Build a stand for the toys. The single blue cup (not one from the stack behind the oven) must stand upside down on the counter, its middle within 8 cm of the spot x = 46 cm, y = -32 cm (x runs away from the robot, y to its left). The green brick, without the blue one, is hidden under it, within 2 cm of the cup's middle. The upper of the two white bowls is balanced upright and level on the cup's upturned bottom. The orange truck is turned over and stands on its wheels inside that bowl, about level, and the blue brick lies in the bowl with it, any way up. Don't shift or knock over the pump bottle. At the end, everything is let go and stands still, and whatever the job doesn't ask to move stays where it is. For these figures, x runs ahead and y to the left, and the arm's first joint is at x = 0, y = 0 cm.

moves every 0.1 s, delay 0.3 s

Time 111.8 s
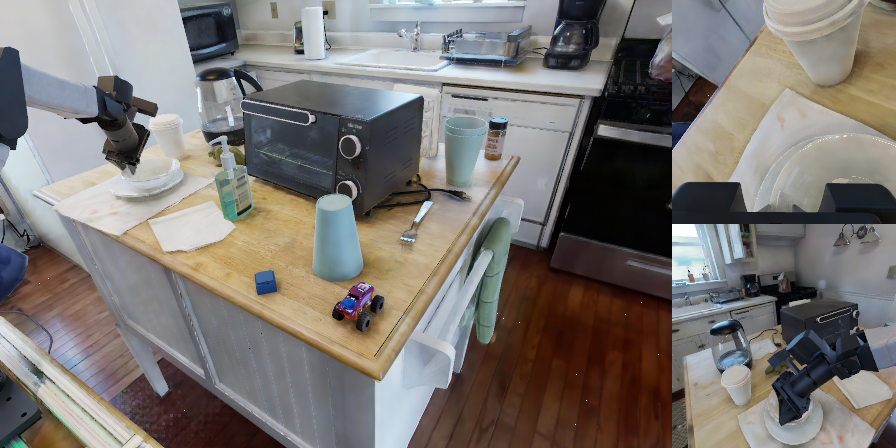C533 R358597469471568567593537503017

R500485498500501488490
R500483499500501481490
R501482501502501477490
R501480503503501474486
R502480504504501473488
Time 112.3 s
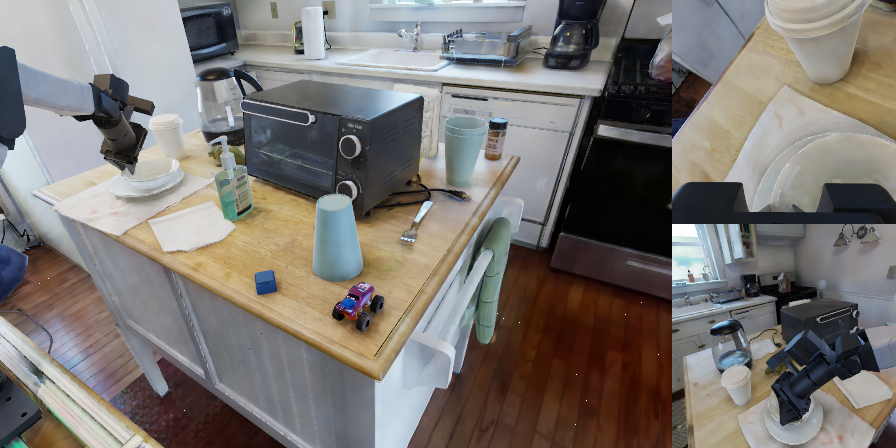C533 R358597468476571566595531502015

R503479505504501472489
R504478507505500472490
R505478509505500471492
R507483509504501471493
R509485508504501470494
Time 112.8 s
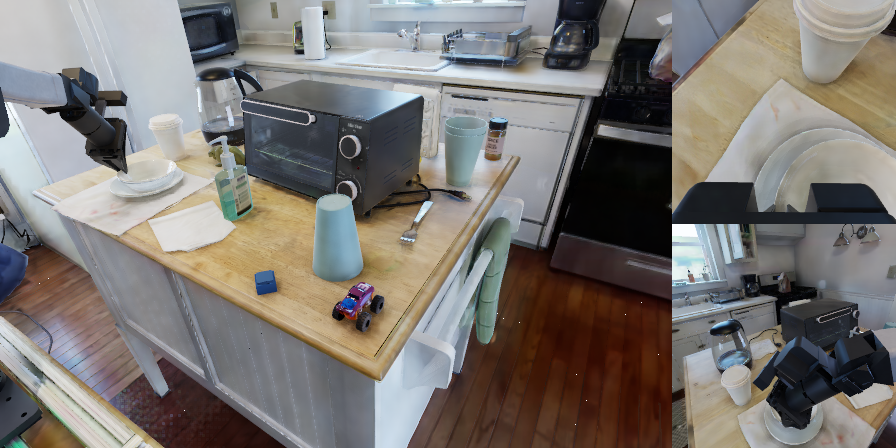C533 R356595466499576565600500502008

R509484508504501470495
R509483507504501470500
R508482507504501470496
R508481507504501471497
R508479507504501472497
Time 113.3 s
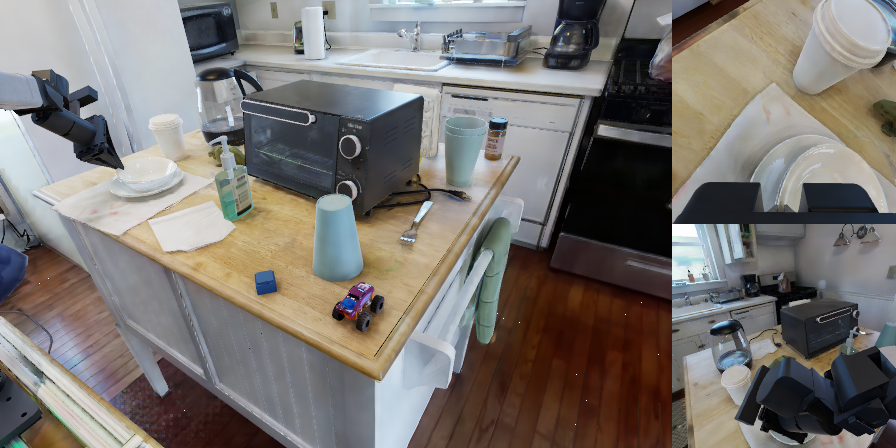C533 R355594467524571566594465503004

R508470507504502476498
R507461507504502479498
R507458506504501485499
R506460506504501489500
R504469505503501493500
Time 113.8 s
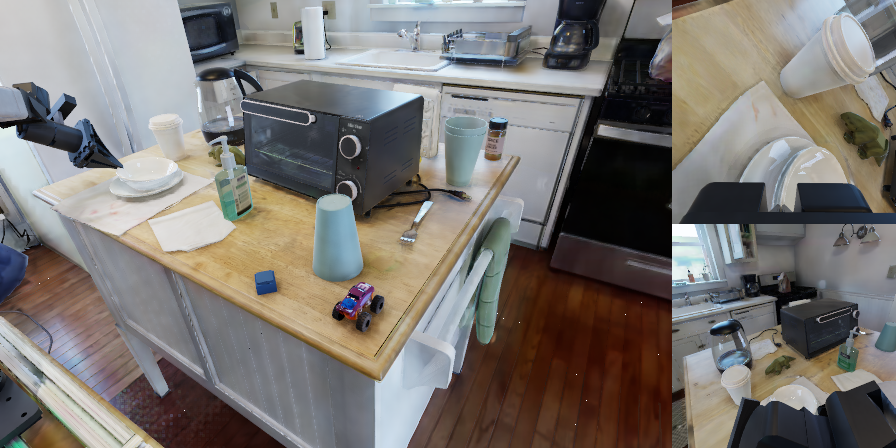C533 R356592467545559567578437503001

R501475506504500495500
R500482505504500497500
R499485504503499497500
R499486504503499498500
R499487504502499498500
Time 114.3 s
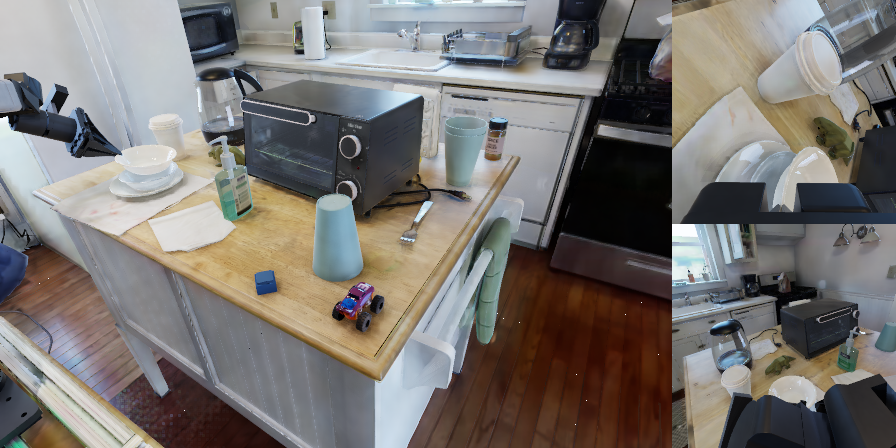C533 R357585467551554567571430502001

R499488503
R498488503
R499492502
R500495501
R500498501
